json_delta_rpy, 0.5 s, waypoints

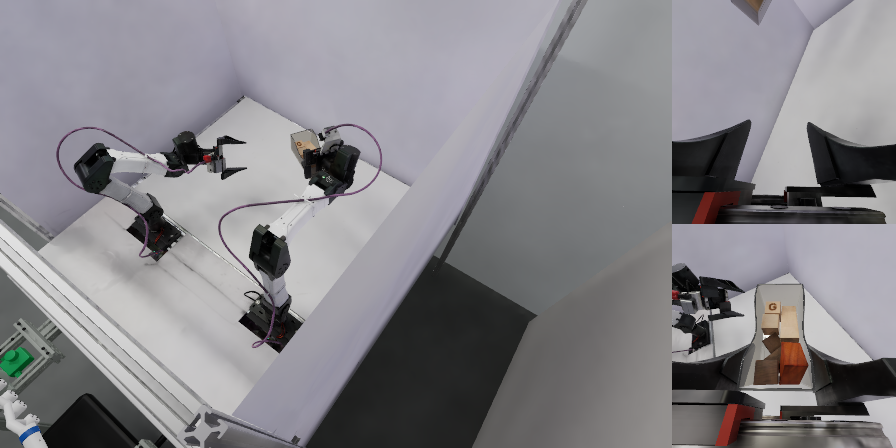R 417 -163 351, 40 89 -22, 89 -43 -14, 80. L 351 126 233, 62 -78 -6, -52 -35 -78, 91. Camera -210 -711 1301, 42 31 -85, 59 -81 0

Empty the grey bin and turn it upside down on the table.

{"right": {"position": {"x": -18.3, "y": 33.3, "z": 34.5}, "rotation": {"roll": 12.0, "pitch": 29.0, "yaw": 12.6}, "grip": 0.83}, "left": {"position": {"x": 8.5, "y": -73.5, "z": 50.9}, "rotation": {"roll": 16.9, "pitch": -36.4, "yaw": -23.8}}}
